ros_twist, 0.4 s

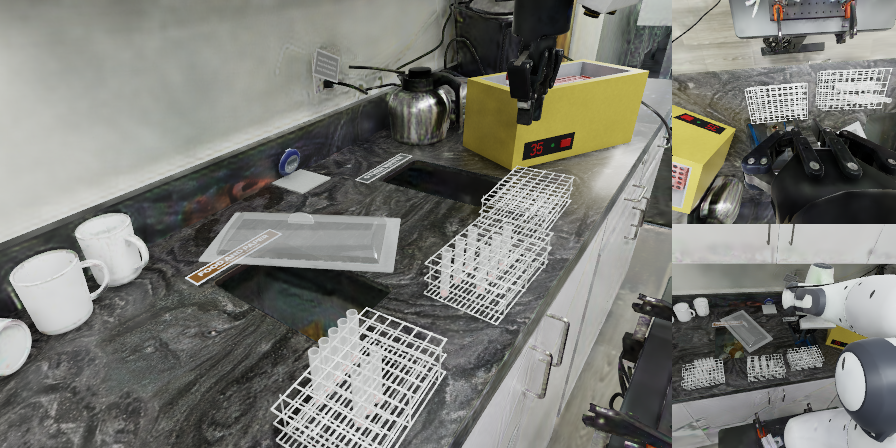R 423 -6 195, -3 0 -100, -6 100 1, 27. Camera 105 671 414, 66 -57 -49, -68 -73 -7

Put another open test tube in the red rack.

twist: {linear: {x: -0.072, y: 0.217, z: -0.065}, angular: {x: 0.00, y: 0.00, z: 0.10}}
gripper: {position: 0.027}
